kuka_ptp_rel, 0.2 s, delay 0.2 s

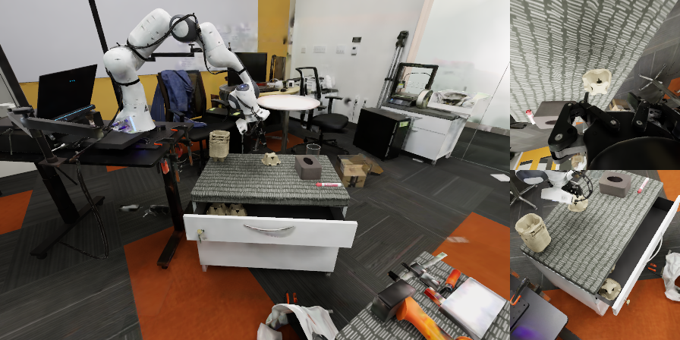R joints 16 52 -2 -103 62 170 -68, 656 143 122, 27 24 -93, -40 91 12, 88. Camera 817 -1062 598, -15 87 -47, 99 17 0

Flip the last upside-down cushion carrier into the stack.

PTP_REL {A1 0.47, A2 0.80, A3 -0.03, A4 0.64, A5 -0.20, A6 1.10, A7 -0.19}
